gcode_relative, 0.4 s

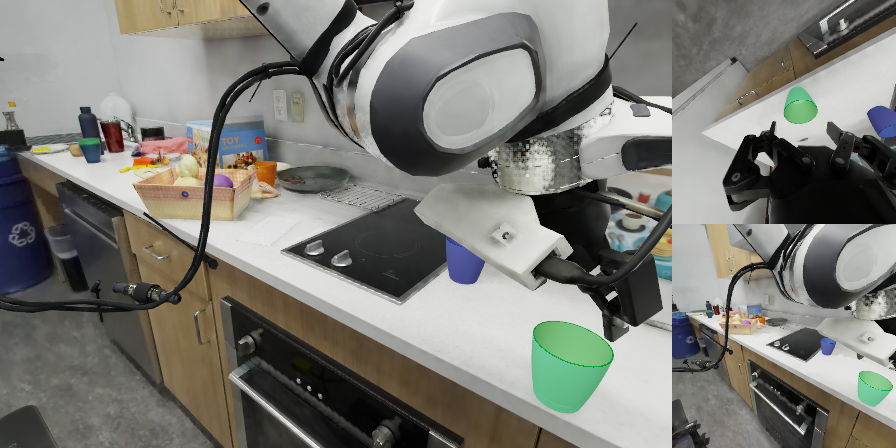R 569 -343 126, 36 -21 -91, 52 86 0, 88. Camera 163 -372 351, 70 60 -37, 65 -76 0

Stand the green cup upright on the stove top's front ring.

G91 G1 X9.2 Y0.0 Z-28.8
